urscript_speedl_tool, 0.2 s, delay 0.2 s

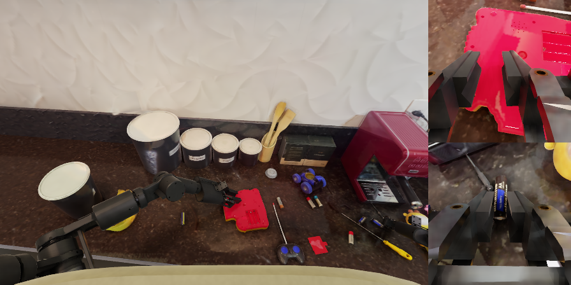R 669 756 354, 23 76 61, 89 10 -45, 13. L 86 732 458, 72 65 24, 32 0 -95, 22. Base. Camera 779, 0 68 73, 100 0 0

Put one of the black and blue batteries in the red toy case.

speedl(in_tool([-0.012, -0.001, -0.060, 0.00, 0.00, 0.00]), a=5) # right
rq_move(255) # right
speedl(in_tool([0.000, 0.000, 0.000, 0.00, 0.00, 0.00]), a=5) # left
rq_move(186) # left
set_base([0.000, 0.000, 0.00])
